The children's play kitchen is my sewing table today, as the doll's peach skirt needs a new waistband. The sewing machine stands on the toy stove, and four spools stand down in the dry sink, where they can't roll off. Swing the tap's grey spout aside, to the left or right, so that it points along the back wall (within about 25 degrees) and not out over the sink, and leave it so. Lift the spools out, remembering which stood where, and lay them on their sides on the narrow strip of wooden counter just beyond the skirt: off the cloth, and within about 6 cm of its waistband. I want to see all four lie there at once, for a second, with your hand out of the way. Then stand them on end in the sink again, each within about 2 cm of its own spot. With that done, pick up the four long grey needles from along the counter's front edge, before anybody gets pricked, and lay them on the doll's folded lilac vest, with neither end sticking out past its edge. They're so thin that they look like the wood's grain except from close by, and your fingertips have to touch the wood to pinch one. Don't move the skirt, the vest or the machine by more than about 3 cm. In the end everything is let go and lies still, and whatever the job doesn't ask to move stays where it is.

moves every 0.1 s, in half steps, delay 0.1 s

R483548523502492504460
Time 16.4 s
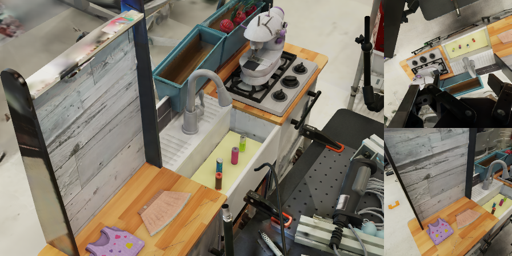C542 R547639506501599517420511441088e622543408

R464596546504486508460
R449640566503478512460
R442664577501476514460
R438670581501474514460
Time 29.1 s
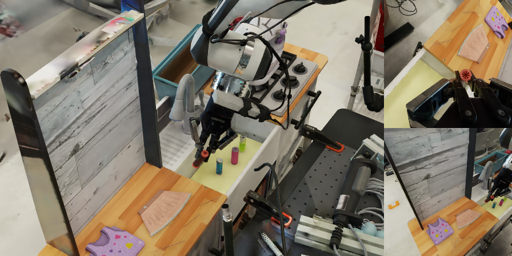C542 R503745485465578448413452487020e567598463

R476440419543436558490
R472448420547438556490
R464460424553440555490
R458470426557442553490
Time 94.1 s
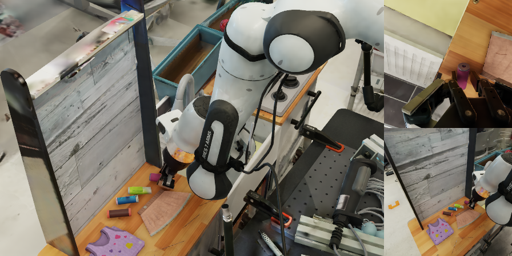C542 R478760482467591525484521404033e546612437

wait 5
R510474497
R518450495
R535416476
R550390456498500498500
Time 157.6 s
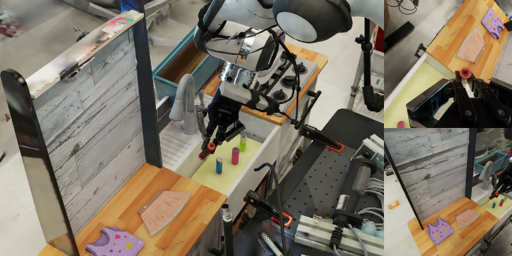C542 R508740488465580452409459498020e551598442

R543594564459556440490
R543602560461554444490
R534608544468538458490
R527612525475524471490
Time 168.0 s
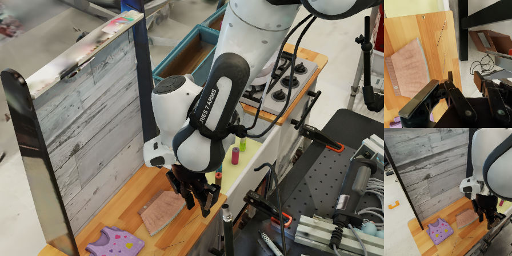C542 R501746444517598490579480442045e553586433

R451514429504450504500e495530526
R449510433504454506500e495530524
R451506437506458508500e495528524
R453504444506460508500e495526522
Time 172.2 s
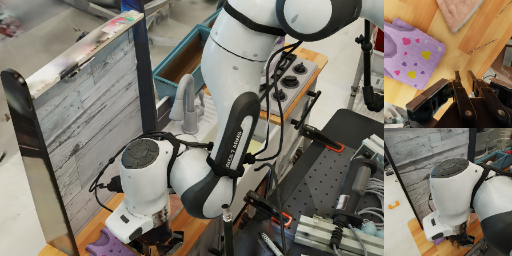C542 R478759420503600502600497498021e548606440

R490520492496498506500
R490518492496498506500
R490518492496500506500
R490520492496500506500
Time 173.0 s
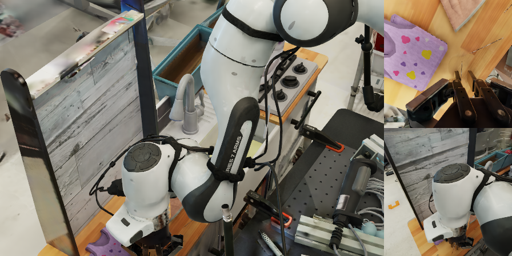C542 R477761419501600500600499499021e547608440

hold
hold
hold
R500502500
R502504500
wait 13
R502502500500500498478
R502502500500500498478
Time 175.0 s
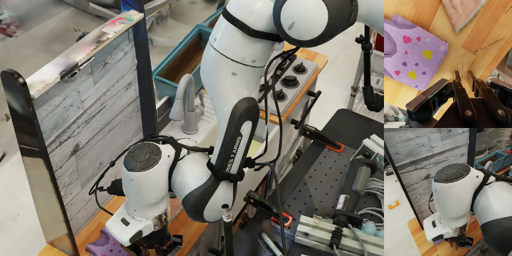C542 R477761419501600500600499499020e547608440

R502504500500500498482
R504502500500500498491
R504502500
R504502500
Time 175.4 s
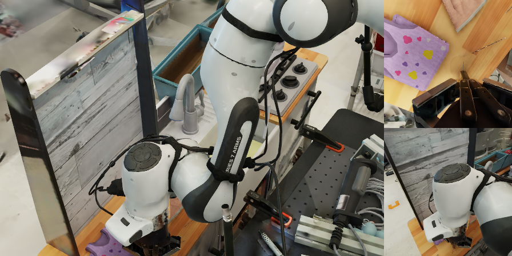C542 R477761419500600500600500498000e547608440

R504502500
R504502500
R504502500
R504502500
R504502500
R502476500
R502448502500502498499
R475430513504518506499
R447410525505536514499
R414416540509558524499
R389430549510572533499
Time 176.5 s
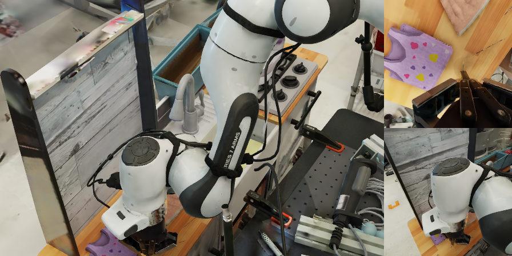C542 R473757421498600501599503489000e548607440

R390468547510570533499
R394500537510564531499
R421516516507544522499
R444528501503528516499
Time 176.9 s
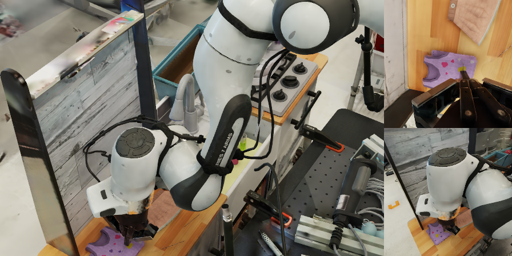C542 R461755430486599510590517460000e546606435

R460518494499516512499
R466502496498510510499
R500500500500500500499
hold
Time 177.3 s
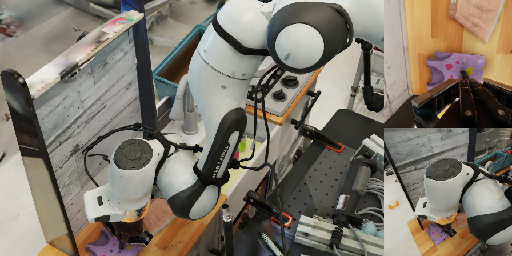C542 R459758430485598512587519455000e544610432

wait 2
R500500500500500500521
R500500500500500500521
R502500500500500500519
R506504496500500498510
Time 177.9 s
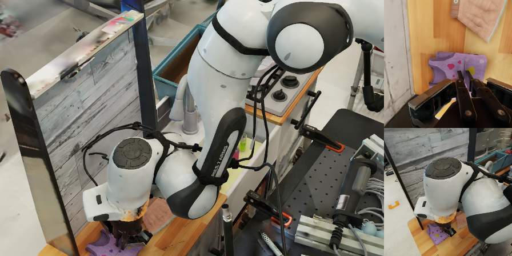C542 R458758430484598512587520454016e544610432

R510506495
R510504495
R510504495
R510504495
R510504495
R510504495
R510504495
R510504495
R518482495498506498500
R526458497496512496500
R560452501490536492500
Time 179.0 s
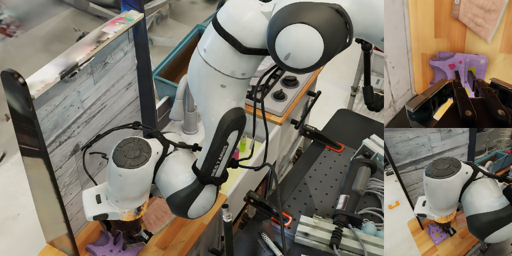C542 R458758430484598512587520454021e544610432

R592446505485558487500
R614442508481574485500
R622436508479582485500
R620438508481582485500
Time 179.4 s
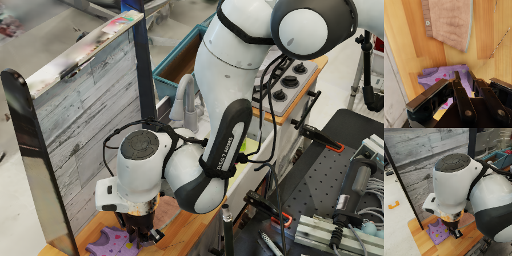C542 R469757432492599508574512433021e546605435

R616444506481580487500
R582448498486558491500
R548450492492536496500
R519452489496520500500
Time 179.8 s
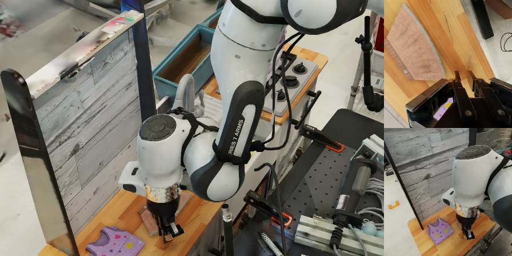C542 R484756434501600501548501412021e550599440

R501454486498514502500
R497456488498510502500
R497458490498508502500
R496462496500506502500
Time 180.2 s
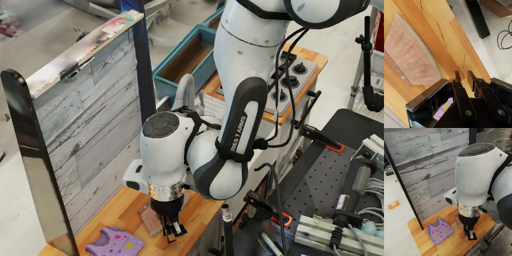C542 R486754433502600500544499410021e551597440

R498470500
R500482502
R502494502
hold
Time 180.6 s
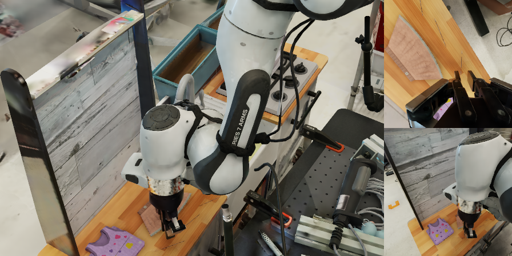C542 R485749432501600500542500409021e552593439

R500508502
R498508502
R496506502
R496506502
R496506502
R496506502
R496506502
R496506502
R502530500
R510552500
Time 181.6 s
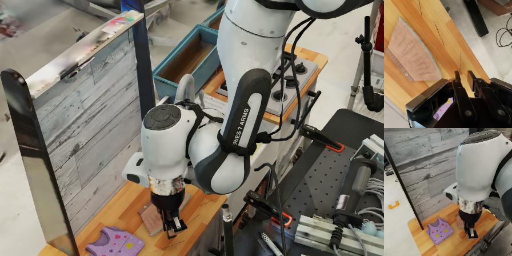C542 R486750432501600500542500409021e552593439

R508558500
R500558502
R490546501
R484534501504498506500
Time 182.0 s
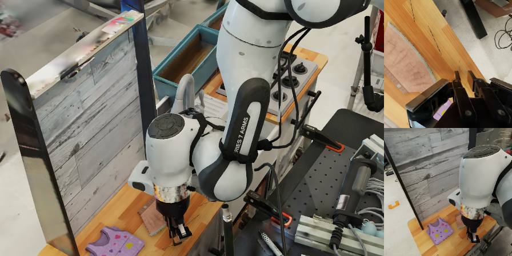C542 R489757432503600499541498409021e551597440

R484524501504496506500
R484518501504496504500
R486512503504498504500
R486510503504498504500
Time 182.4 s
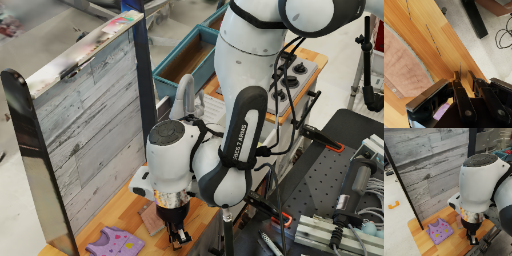C542 R489760432502600498541497409021e549601440

R488506503504498504500
R490504503504496504500
R490504501504496504500
R490504501504496504500
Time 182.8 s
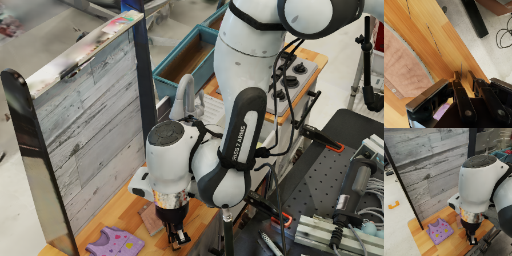C542 R488761432502600498541498409021e549601440

R492506502
R494508502
R498506502
R498506502
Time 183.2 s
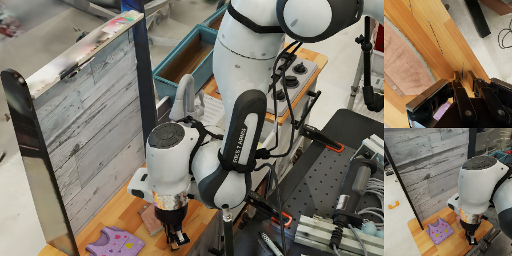C542 R487761432501600500542499409021e549602439

R498506502
R500506502
R500506502
R500506500
R500506500
R500506500
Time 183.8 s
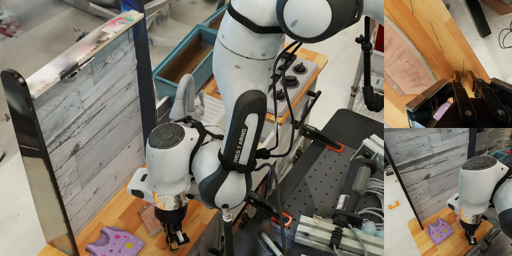C542 R487761432500600500542500409021e548602439

R500506500
R500506500
R500506500
R500506500
R500506500
R500506500500502500478
R500506500500502500478
R500506500500502500481
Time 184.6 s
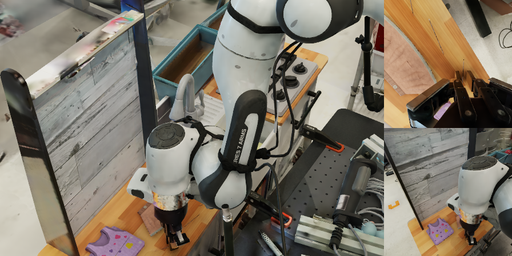C542 R487761432500600500542500409014e548602439

R502506502500500500491
R502506504
R502506504
R502506504
R502506504
R502506504
R502506504
R502506504
R502480504
R502456504
R486434501502490502499
R470410499504480504499
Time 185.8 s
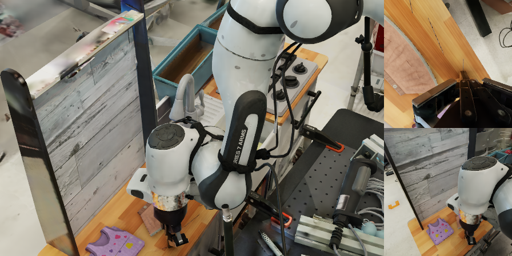C542 R486761432500600500542500409000e548601438

R434414491510458506499
R409428485514440509499
R391450483518426509499
R381468480522420509499
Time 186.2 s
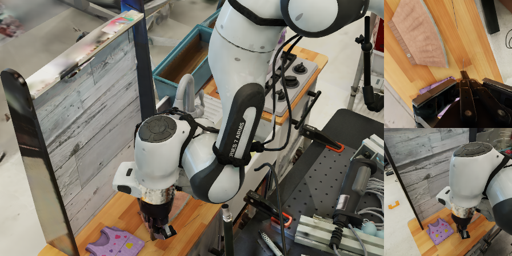C542 R475753432492600504558508419000e549599436

R389492482520428507499
R399510485516436505499
R432522495510456502499
R460526502506474498499
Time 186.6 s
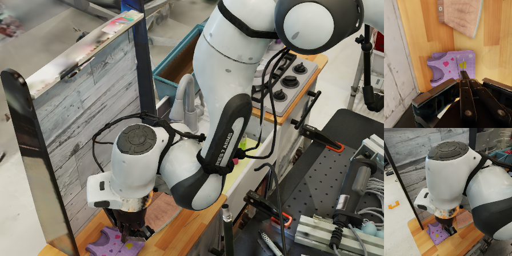C542 R460751428484598509581518444000e546603432

R482522505504486498499
R490514505502492496499
R492508506502494496499
R492502506502494498499
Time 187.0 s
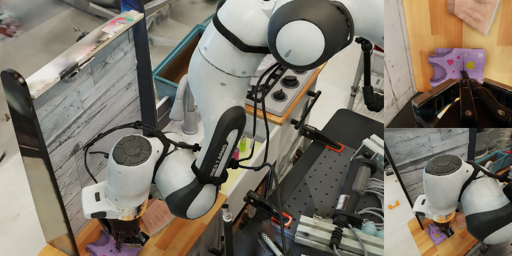C542 R457757428483598509584519449000e544610432

R492498504502494498499
R494498504502494498499
R496498504
R498496504
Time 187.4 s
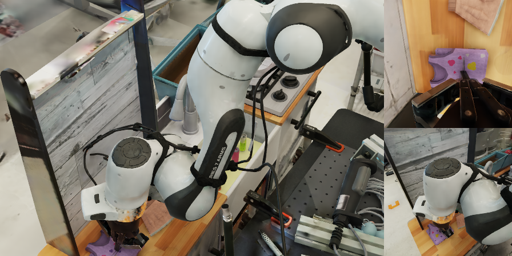C542 R456758428483598509584520450000e544611432

R498496504
R498496504
R498496504
R498496504
R498496502
hold
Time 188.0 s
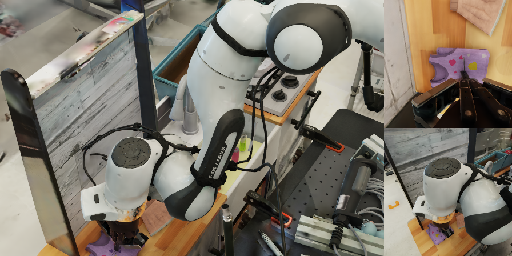C542 R456758428483598510585520451000e544612432

hold
hold
R502498498
R502498496
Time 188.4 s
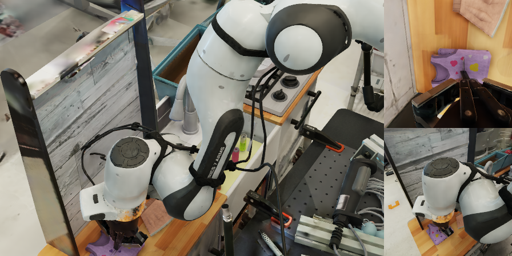C542 R456758429483598510586520452000e544612432

R502498496
R502498496
R502498496
R502498498498502500521
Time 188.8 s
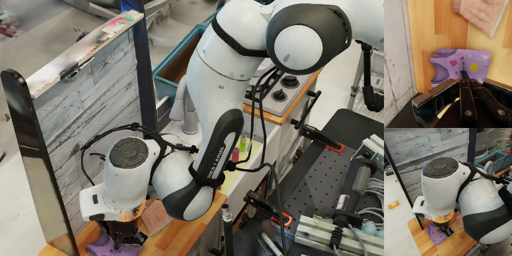C542 R456758429484598511586519452000e544612432

R502498498498502500521
R502498500498502500519
R504500500498500498510
R506500500
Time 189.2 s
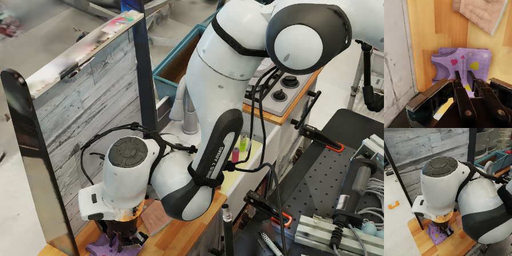C542 R455758429483598510585519451021e544612432

R506500500
hold
hold
hold
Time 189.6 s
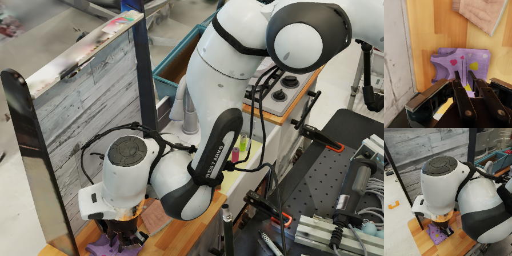C542 R456758429484598509585518451022e544611433

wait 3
R510476502
R518454507500504498500
R555450527496510494500
R588446548494516492500
R617450564493520488500
R635456571491524488500
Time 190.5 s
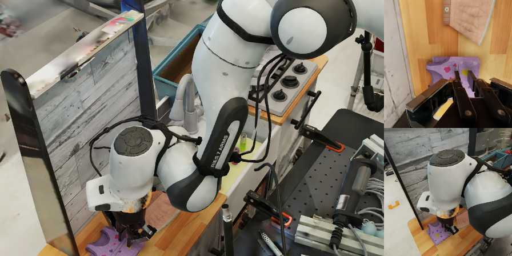C542 R463755432488599508584514447022e546606437

R639460567489524487500
R639460563489524489500
R627466556488522491500
R616472550490520494500
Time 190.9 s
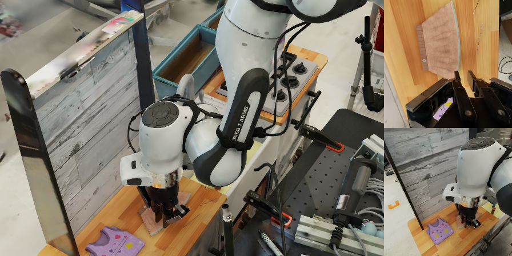C542 R484753444498600504577504437022e553598446

R573474530492514498500
R535476512496508502500
R504476498498504504500
R488476493500502506500
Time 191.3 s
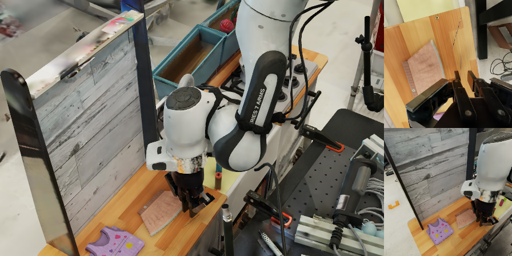C542 R497753450503600500572498431022e559594452

R484478495502500506500
R486480501502500506500
R490482503
R494488504
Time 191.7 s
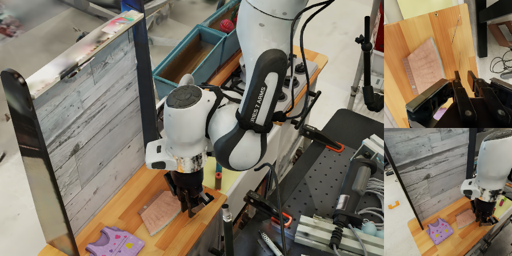C542 R496751449502600499572498431022e560592451

R498494502
hold
R500504502
R500506504
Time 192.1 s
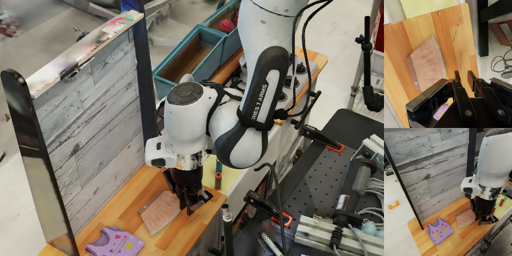C542 R496749449500600499573499431022e560591451

R500504504
R498504502
hold
hold
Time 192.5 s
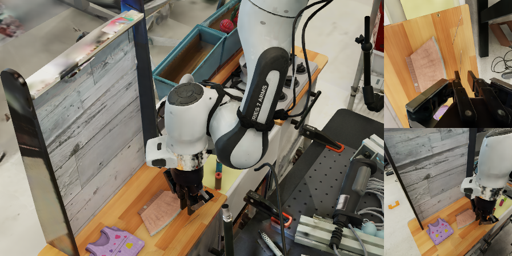C542 R496749449500600500573499431022e560591451

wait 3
R506526504
R514548509500498500500
R512558507
R506562502
R496552502
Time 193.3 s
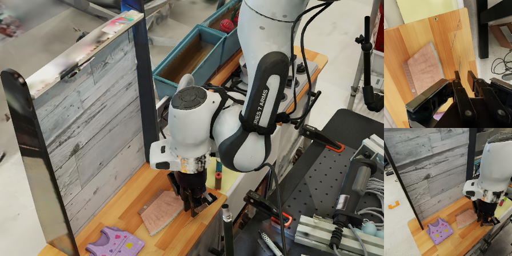C542 R498753450501600500572499431022e558593450

R490544501
R488534503
R490528503
R490524503
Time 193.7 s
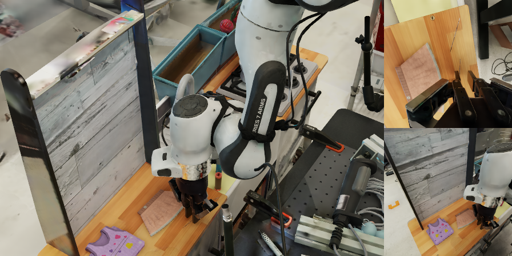C542 R499758450501600499572499431022e557597451

R492520504
R492518502
R492514502
R494514502
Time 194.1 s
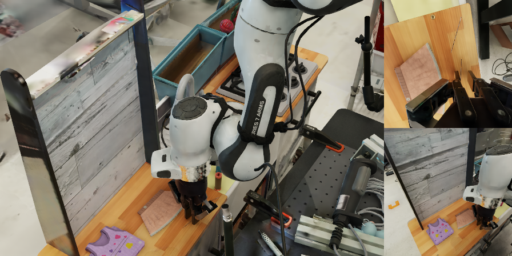C542 R498759450501600499572499431022e556598451

R494512502
R494516502
R494518502
R496514502
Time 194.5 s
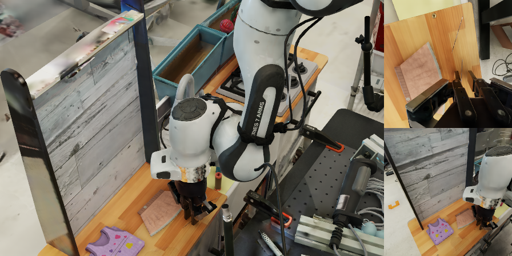C542 R498760450501600500573499432022e556599451

R496510502
R498506502
R498504502
hold
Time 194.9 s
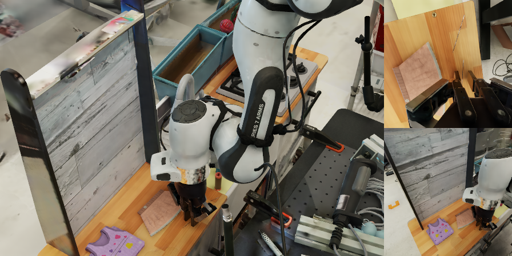C542 R498761450501600500573499432022e556600451

hold
hold
R500502500500500500478
R500502500500500500478
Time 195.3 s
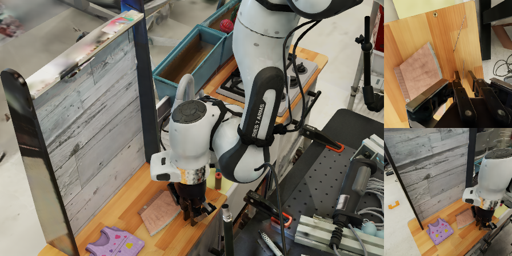C542 R498761450501600500573500432020e556600451

R500502500500500500482
R500502500500500500491
R502496498
R502496498
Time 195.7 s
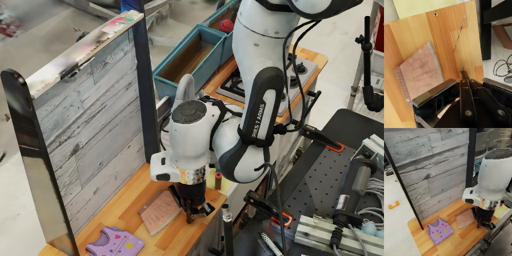C542 R498761450500600500573500432000e556600451

R502496498
R502496498
R502496498
R502496498
R502496498
R502470498
R502446498
R487422487500498500499
R471404475502494502499
R446418453502490502499
R427440438506484500499
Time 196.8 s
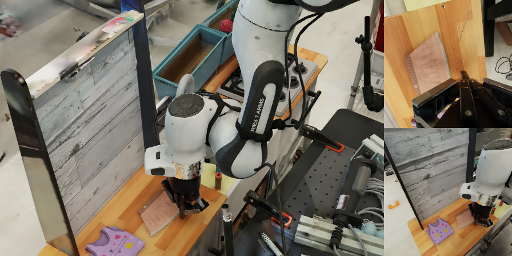C542 R492755448496600500574503433000e556597449

R412464427508480500499
R396482425508478500499
R386492426510480500499
R379500430508480502499
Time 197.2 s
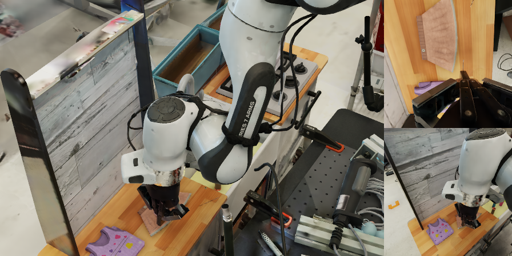C542 R479748437492600503581508441000e553595443

R389516440508482502499
R402530451506484502499
R435538473504490498499
R462540492502492496499
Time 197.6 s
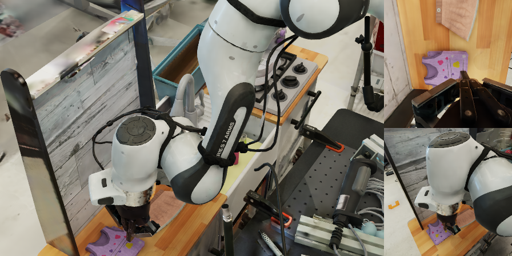C542 R463748426488599506585513448000e548600436

R482538507502496496499
R489532513500496496499
R493524514502496496499
R493520514502496496499
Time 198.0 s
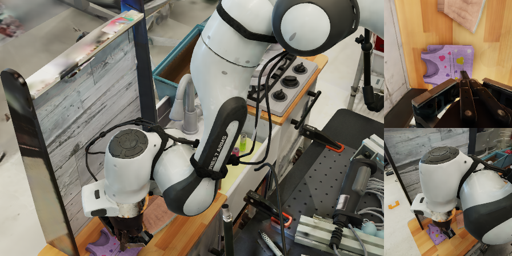C542 R460754425488599506585513449000e545606434

R495516512502496496499
R495514512502494496499
R496510510502494496499
R496506510502494496499
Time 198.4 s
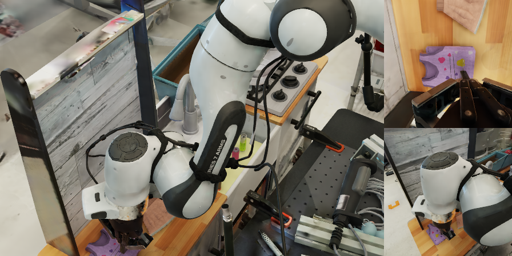C542 R460756425489599506585513449000e545609435

R496504510502496496499
R496502510
R496500510502496496499
R496500510502496496499
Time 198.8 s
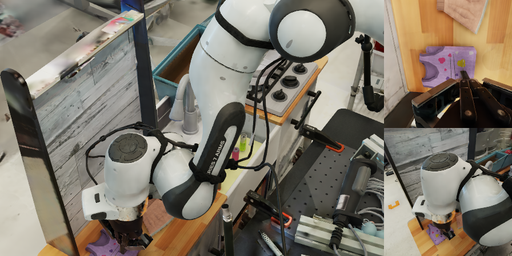C542 R460757425489599506585513449000e545609435

R498500508
R500502504
hold
R502502496
